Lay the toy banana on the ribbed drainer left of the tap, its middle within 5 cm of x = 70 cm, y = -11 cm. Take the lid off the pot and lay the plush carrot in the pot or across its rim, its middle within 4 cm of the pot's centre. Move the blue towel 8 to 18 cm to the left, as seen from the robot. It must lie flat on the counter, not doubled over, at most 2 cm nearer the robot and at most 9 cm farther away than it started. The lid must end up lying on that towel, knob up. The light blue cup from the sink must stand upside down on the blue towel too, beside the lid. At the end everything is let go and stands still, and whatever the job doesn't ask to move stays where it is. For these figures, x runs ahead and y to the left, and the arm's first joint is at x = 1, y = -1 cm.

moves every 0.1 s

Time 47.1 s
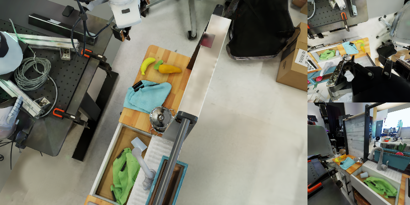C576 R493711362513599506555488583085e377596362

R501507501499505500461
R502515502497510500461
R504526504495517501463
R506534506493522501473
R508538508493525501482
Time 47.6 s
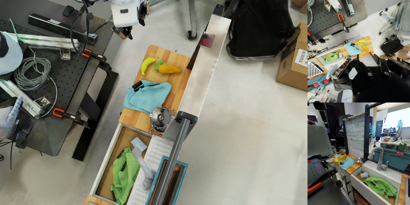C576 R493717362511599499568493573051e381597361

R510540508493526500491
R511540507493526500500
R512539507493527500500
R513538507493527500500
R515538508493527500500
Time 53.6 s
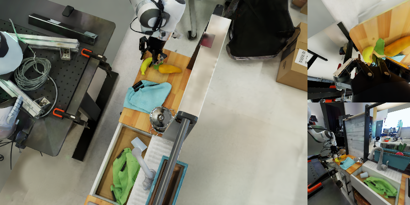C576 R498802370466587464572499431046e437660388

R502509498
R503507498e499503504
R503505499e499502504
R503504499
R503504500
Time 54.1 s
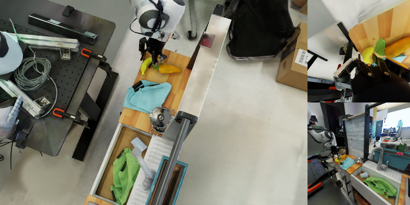C576 R498803370466587464572499431046e437661389

R503505500
R501504499
R500503499
hold
hold
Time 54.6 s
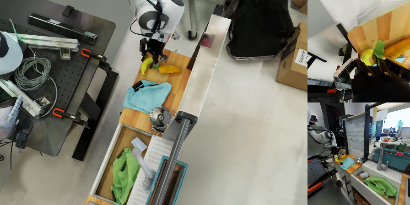C576 R499805370468588464573498431046e437661389

R498499500
R498498500
R498498500
R499498500
R499497500
R499497500
R499497501
R499497501
R500498501
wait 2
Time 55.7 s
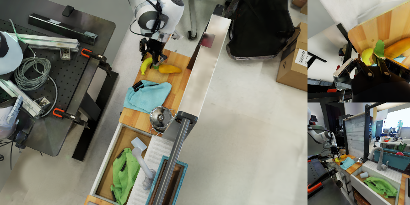C576 R499804370468588464573498431046e437661389

hold
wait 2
R500500500500500500460
R500500500500500500460
R500500500500500500460
R500500500500500500466
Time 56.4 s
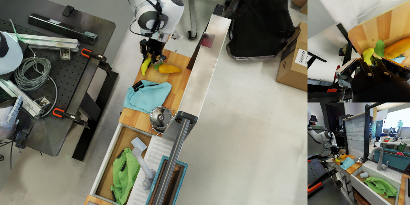C576 R499804370468588464573498431026e437661389

R500500500500500500473
R499500500500500500475e498502505
R499500500500500500475e498502505
R500500500499499500475
hold
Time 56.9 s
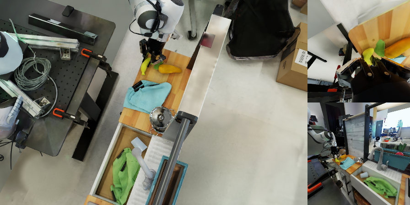C576 R499804370468588465573499431025e436661390

hold
R501502498
R501502498
R501502498
R501502499
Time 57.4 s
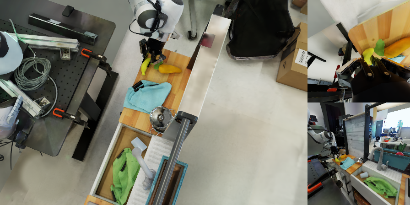C576 R499804370468588464573498432025e436661391

R501503500
R501503501
R501502501
R502501501
R502501501
R502500501
R502500501
R502500501
hold
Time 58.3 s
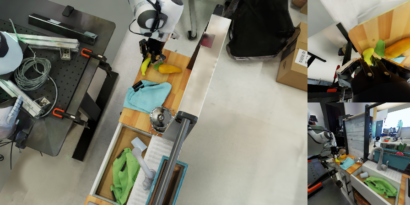C576 R499804370469588463573498432025e436661391

hold
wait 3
R500485500
R501470501
R502448499500499501490
R500430498501497501490
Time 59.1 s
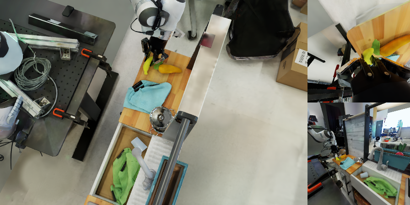C576 R502799370471588463574496433025e435658391

R493437484501489502490
R485452470500482503490
R478471458500476503490
R477487453500474502490
R477494453500472501490
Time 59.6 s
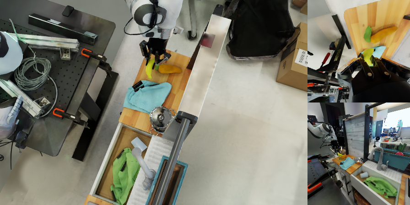C576 R503787358479588457588497452025e432646389

R478495454500472501490
R479493456501472501490
R480491458502472501490
R481490459502472502490
R481490460502472502490
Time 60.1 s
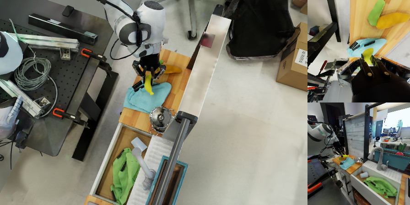C576 R501788341494587451598496482025e431642387

R482491460503472502490
R482493461503472502490
R482494461503472502490
R482494462503472502490
R482495463503472501490
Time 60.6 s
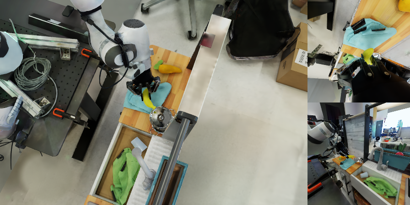C576 R499786322513587452598497520025e432641382

R483498463503472501490
R484501462503472502490
R484504461502472502490
R487509459502475501490
R489512458501479501490
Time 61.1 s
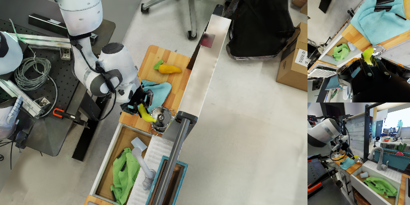C576 R497784307527587458587497549025e435644376

R491514466501484501490
R496518467500487500490
R500520467500489499490
R501519471500491499490e511524469
R503521467500492498490e510525463
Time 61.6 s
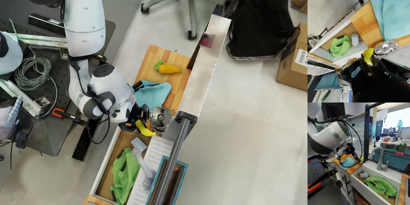C576 R496788292533586461579498562025e441655369

R505522465501493497490
R505518474502495498490
R510518478501496497490
R516519483500497496490
R521520487500497496490
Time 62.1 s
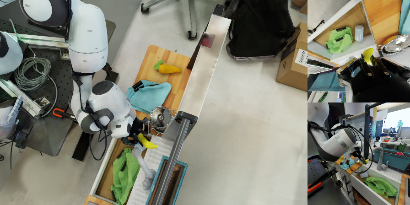C576 R499793279538583460575498566025e443664359

R522522490500498496490e502523480
R518520492500499497490e501517480
R513519492
R509516493
R507514492
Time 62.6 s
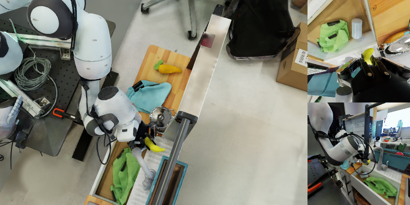C576 R505799275542581459573497568025e444671356

R505510494
R504510495501501500490
R502511496
R502512496
R501513495e498503483
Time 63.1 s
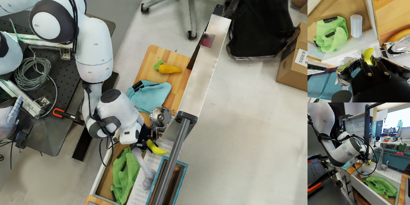C576 R507801273543580458573497568025e444674354

R501512495e498501481
R500510497
R499507498
R498505500
R498504500
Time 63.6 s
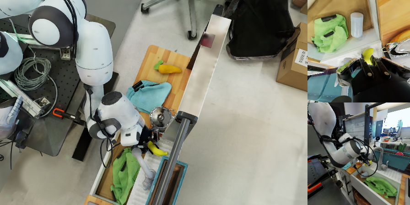C576 R508803272543580458573496568025e444675351

R498504501
R497504501
R498503501
R498502501
R497502502
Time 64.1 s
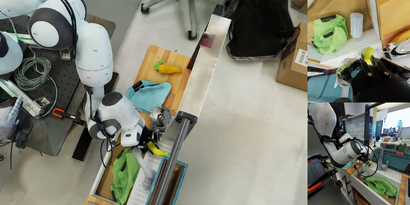C576 R508803272543580459573496568025e443675350

R497502502
R497502502
R497501502
R497501502
R497501502
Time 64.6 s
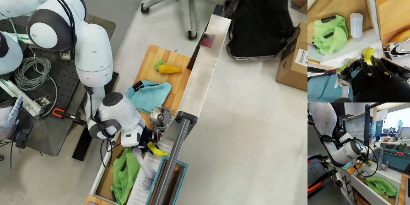C576 R508803272542581459574496567025e443674349

R497501502
R497501502
R497501502
R497501502
R497501502
R497501502
R497501502501499500514
R497501502501499500510
R498501502501500500510
hold
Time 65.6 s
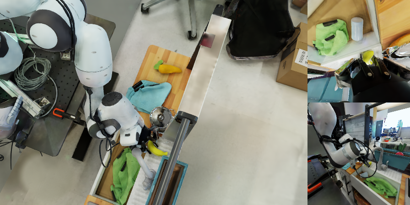C576 R506805273541582460574496567035e443674349

R504495496
R505494495
R505494496
R505494496
R504496497
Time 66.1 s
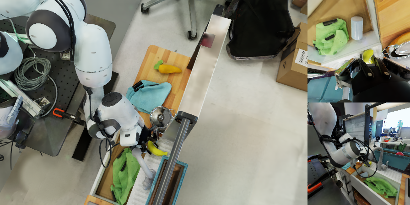C576 R507804273541582460574495567035e443673349

R503498498
hold
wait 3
R496493506
R492486511
R482478518501499502500
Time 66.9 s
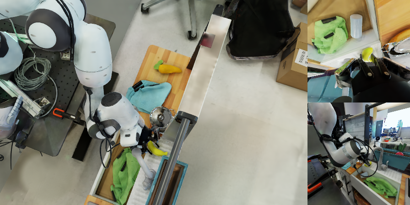C576 R507802273543581460573495568035e443671349

R473473524502500503500
R470469532505498506500
R469466538507496508500e488434500
R483468543507491511500
R497471546508487512500
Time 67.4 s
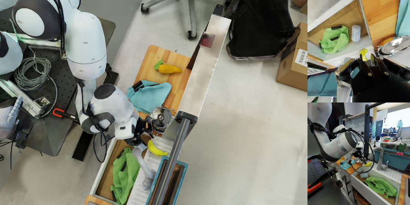C576 R502794283539586467568496573035e441659350

R502478537506490510500
R509478534506488510500
R511481533505486511500
R509486529504488509500
R513484525504488508500
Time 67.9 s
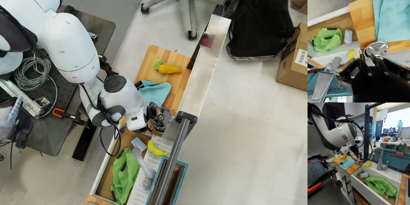C576 R507788295534592479556498583035e433644337

R511487522503489507500
R509492524503489508500e479486467
R507493522503490507500
R503497518502493506500
R501499517502495505500
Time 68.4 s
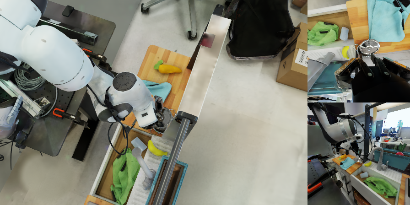C576 R512784301531594486546498589035e426639325

R500501516502496505500
R500501516502496506500
R500500516502496506500
R500500515502496505500
R500500515502496505500
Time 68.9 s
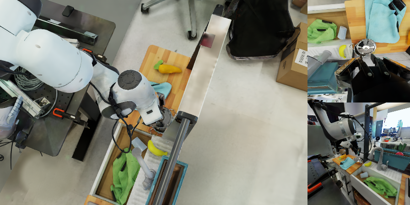C576 R514783304529595489541498591035e424639322

R498501513502497505500
R496502511501499505500
R495503509501500504500
R494504509501500504500
R494504509501500503500
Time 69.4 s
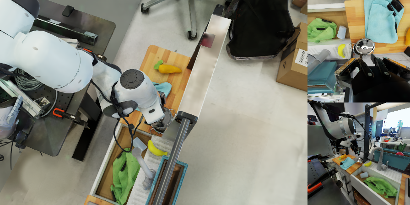C576 R515782305528595490539498592035e424639321

R494504509501500503500
R495504508
R495503507
R496503505
R497502502
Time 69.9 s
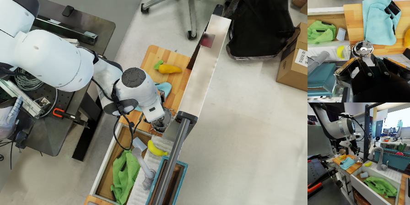C576 R514783307526596491539498592035e424639322

hold
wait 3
R503510498
R505519497
R506521497
R509525496
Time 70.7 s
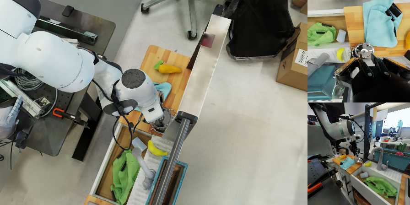C576 R512786307524597491539499592035e425640321

R512525496
R513524496
R513521496
R512519497
R512516497
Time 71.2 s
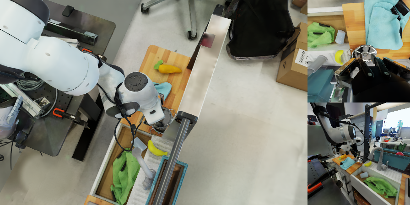C576 R513793306523597491539499592035e427645321

R512515497
R511515498
R511515498500500497500
R510513498
R510511498500500497500
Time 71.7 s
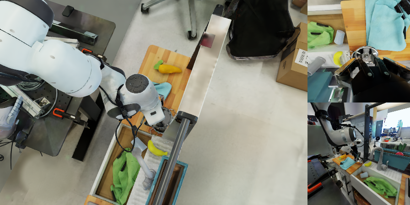C576 R513796306522597491539500592035e429648321

R510508498500500497500
R510506498500500497500
R510505499500500497500
R509505499500500497500
R508505499
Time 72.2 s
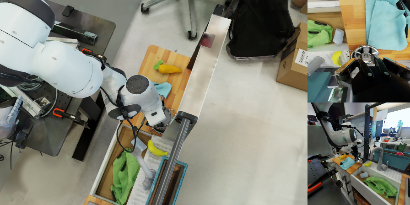C576 R515797306524597491539499592035e429650321

R505504499
R503503500
hold
hold
hold
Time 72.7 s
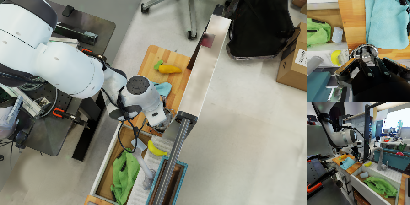C576 R516798306525596491539498592035e430651321

hold
hold
hold
hold
hold
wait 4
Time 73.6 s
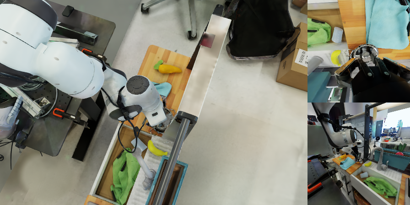C576 R516798306525596491539499592035e430651321

R499501500500500500465
R499501500500500500465
R498501500500500500468
R497502500500500501477
R497502500500500501483
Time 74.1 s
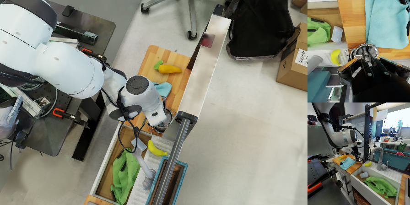C576 R517797306526596491539498592018e430651321

R497502500500500501483
R497502500500500501483
R497502500
R497502500
R497502500
R497502500
R497502500
R496489502
R496475503
R494471517499500501490
R492467531498500500490
R492468529
R490471535
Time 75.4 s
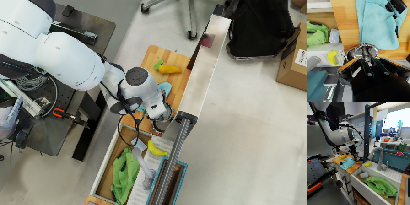C576 R516795312526596491539498592017e430648325

R489474537497501499490
R489478528497501499490
R489481532497501499490
R489483534497501498490
R491483526
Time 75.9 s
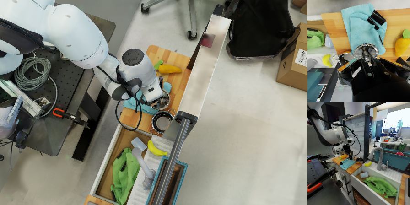C576 R513794327527596488539501592017e434644339

R492491523
R494496519
R495498513
R497503510
R499506507
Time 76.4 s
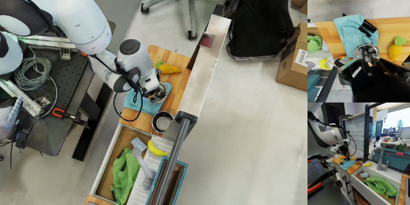C576 R510796334527595486539502592017e437644350

R500506505
R503503502
R506501501
R508500499
R509500499
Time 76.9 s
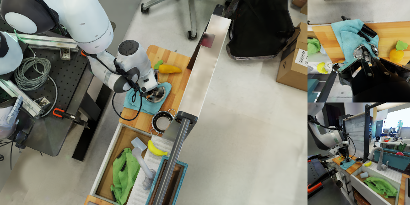C576 R509801335526596487539502592017e438648352

R509501499
R508501500
R508499500
R507498500
R507498500
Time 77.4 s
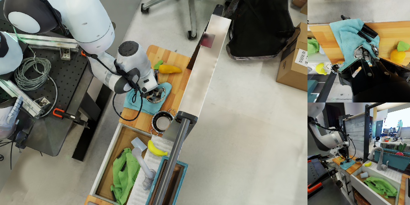C576 R509802335527595486539502592017e439649353

R507497500
R507497500
R507497500
R506498500
R505498499
R503498499
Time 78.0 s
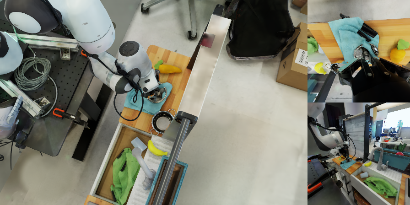C576 R511802335528595487539502592017e439650353

R501498500
hold
hold
hold
hold
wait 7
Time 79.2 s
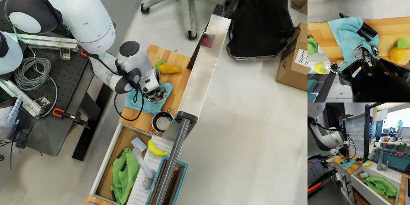C576 R511802335528595487540501592017e439650353

hold
hold
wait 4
R499499499500500500520
R500498499500500500520
R500499500500500500520
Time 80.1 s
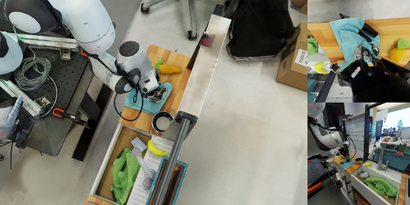C576 R511801335528595487539501592029e439649353

R500499500500500500512
hold
hold
hold
hold
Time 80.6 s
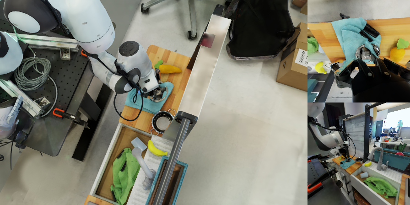C576 R511801335528595487539501592038e439649353

hold
hold
hold
hold
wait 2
R500489500500500500520
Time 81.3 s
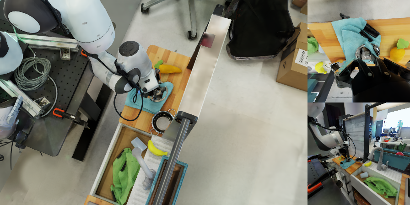C576 R511801335528595487539501592039e439648353

R500477500500500500520
R503462509500497500518
R504452517501494501509
R506460529501489501500
R507472536500486502500
